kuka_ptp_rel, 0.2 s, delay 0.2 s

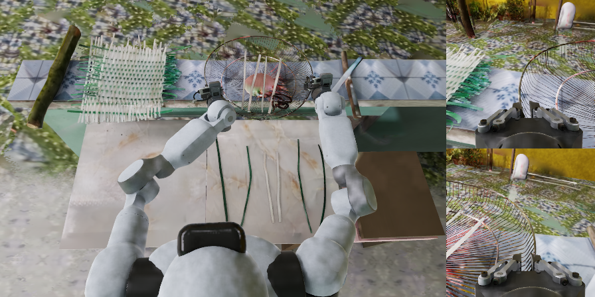R joints -11 54 -3 51 41 -30 -5, 820 -444 211, 86 -6 -51, -1 -99 10, 15. L joints 3 -86 32 -59 -76 19 -63, 786 4 233, 85 14 -51, 16 -99 -1, 13. Camera 6 -10 1223, 43 -3 -90, -6 -100 1

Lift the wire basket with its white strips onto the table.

R: PTP_REL {A1 -0.01, A2 0.00, A3 -0.02, A4 -0.05, A5 0.02, A6 0.02, A7 -0.04}
R: GRIP(0.0)
L: PTP_REL {A1 0.11, A2 0.10, A3 0.02, A4 -0.15, A5 -0.01, A6 -0.02, A7 -0.03}
L: GRIP(0.0)
